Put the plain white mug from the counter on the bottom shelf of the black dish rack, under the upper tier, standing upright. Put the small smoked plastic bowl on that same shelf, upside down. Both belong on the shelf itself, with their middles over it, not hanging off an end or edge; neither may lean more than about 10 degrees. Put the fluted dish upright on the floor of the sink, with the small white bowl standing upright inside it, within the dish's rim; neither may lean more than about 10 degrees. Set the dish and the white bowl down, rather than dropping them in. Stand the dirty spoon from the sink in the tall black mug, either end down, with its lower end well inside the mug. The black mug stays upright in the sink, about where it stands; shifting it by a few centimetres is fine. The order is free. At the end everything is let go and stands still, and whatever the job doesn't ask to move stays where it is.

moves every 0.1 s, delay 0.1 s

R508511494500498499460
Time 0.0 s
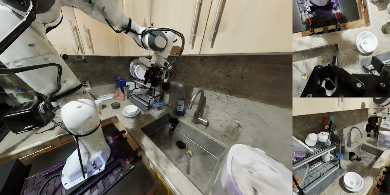C524 R499548395465594504457480588087e427463322

R516523488501497498460
R518525486501496498460
R522531481500495498462
R525534479500494498472
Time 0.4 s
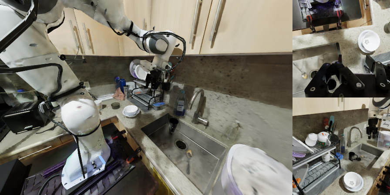C524 R502553393466594505455480587058e429463323

R528536478500493497482
R522529482500494497492
R523529482500494497500
R524530481500494497500
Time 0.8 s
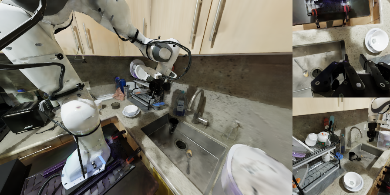C524 R508562388468595503451480585035e433463325

R527534478500493497500
R522527481500494498500
R523529481500494498500
R524531481500494497500
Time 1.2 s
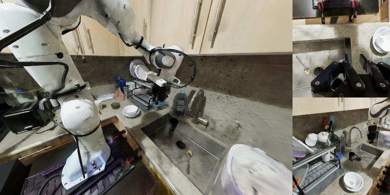C524 R515571383469595502447481582035e437463328

R527535479500493497500
R522528482500494497500
R523529481500494498500
R525530480500493497500
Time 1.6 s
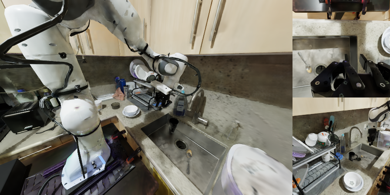C524 R521580379471596502443481580035e442464331

R527534478500493497500
R522528481499494497500
R523530480499494498500
R524531480499493497500
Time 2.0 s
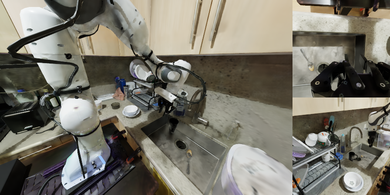C524 R527589374473596501438482577035e448465334

R528534478500492497500
R523527481499494497500
R524528480499494498500
R527529480499493497500
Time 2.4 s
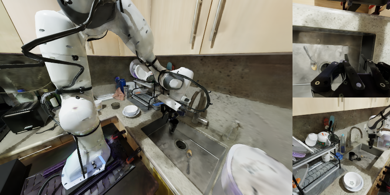C524 R532598369476597499434484574035e454467338

R531532479500492497500
R526526482500494497500
R527528481500494498500
R528530482500493497500
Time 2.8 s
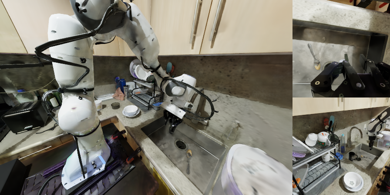C524 R538607364479598498430486570035e460470341

R531533480500493497500
R526527484500494498500
R526529484501494498500
R528531483501494497500
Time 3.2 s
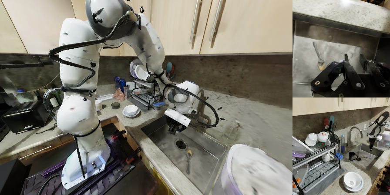C524 R544615358481598495425489566035e467474343

R531534482502493496500
R526528485501495497500
R526530485501495498500
R528531485502494498500
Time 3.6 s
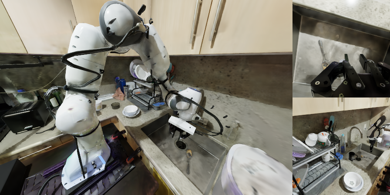C524 R550624353485599494422491562035e474479345

R531535484502493497500
R526528487502495497500
R526531486502495497500
R527532486502494497500
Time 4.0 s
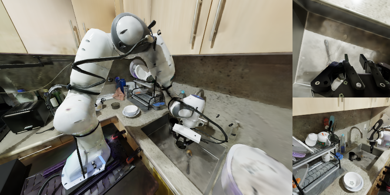C524 R556633348487599493418494557035e481485346

R530535484502493497500
R526529487502495497500
R527531486502495497500
R528531486502495497500
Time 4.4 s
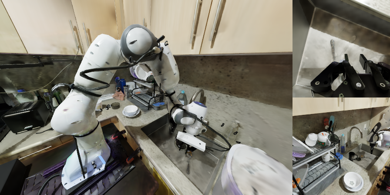C524 R561641342490599492415496553035e488491346

R528531487502494497500
R527529487502495497500
R524526489502495497500
R521522492502496498500
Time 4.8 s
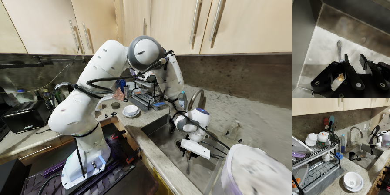C524 R567649338493599492413498549035e494498345

R518518494502497498500
R517514496502497498500
R515511497502497498500
R514510497502498498500
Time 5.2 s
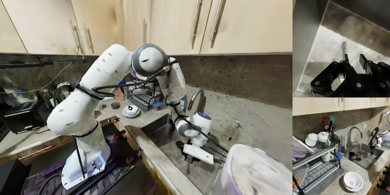C524 R570655335495599492411499546035e497503344

R513509497502498498500
R512509497502498498500
R511509497502498499500
R510507498502498499500
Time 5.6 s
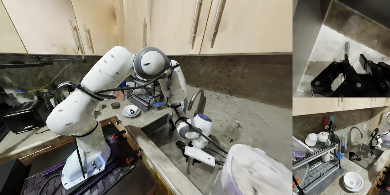C524 R572657334496600492411500545035e499505343

R509504499
R508502501
R507501501
R507501501
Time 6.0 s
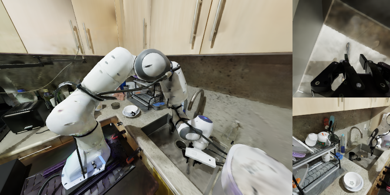C524 R573658334496600492410500544035e499506343

R506501501
R505501500
R504501500
R502501500
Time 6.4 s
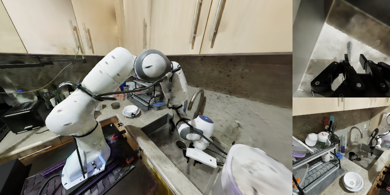C524 R574658334496600493410500544035e500506342

hold
hold
hold
hold
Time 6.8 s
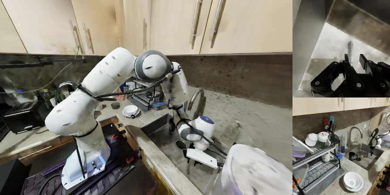C524 R574658334497600493410500543035e500507342

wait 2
R500511500500498500500
R500522499500496500500
R500532499500495500500
R501536498500494500500
R502530497500495500500
R503525497500497500500
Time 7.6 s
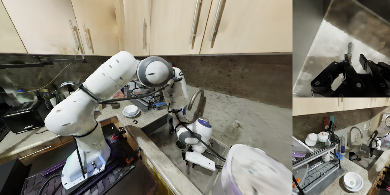C524 R573666334497600493408500539035e502512342

R504520498
R504516499
R504514499
R503510499
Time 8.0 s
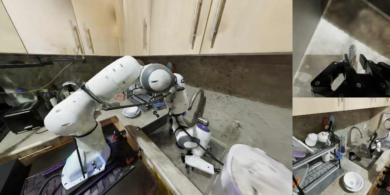C524 R574672333497600493408500538035e505517341

R503509499
R503509499
R502507499
R502508499
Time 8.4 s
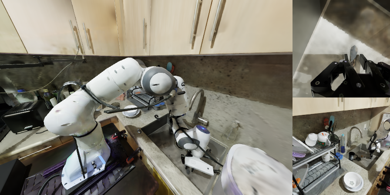C524 R574675333497600493407500538035e505519341

R501509499
R501507499
R502505499
R500500500
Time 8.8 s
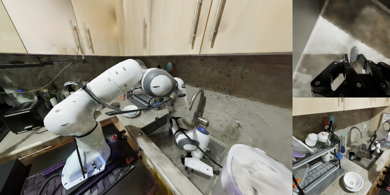C524 R574676333497600493407500538035e506521341

hold
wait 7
R500500500500501500464
R500500500500501500464
R499500500500501500467
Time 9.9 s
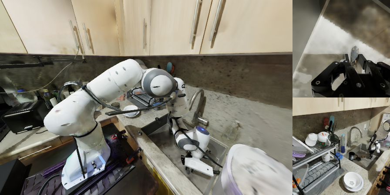C524 R574676333497600493407500537027e506521341

R498501500500501501478
R497501500500501501484
R497501500500501501484
R497501500500501501484
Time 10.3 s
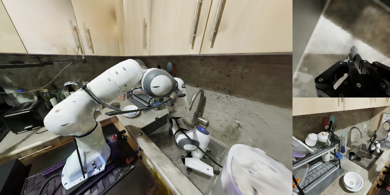C524 R574676333498600493407500538015e506520341

R497501500
R497501500
R497501500
R497501500
R497492500
R497484500
R497465500
R498446500
R499448500
R498456499
R496470499
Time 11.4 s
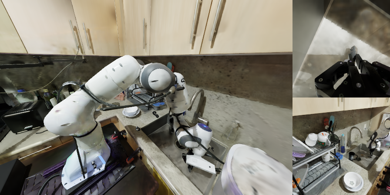C524 R575669334497600494408499539015e504515341

R495482498
R495488497
R497489498
R499488498
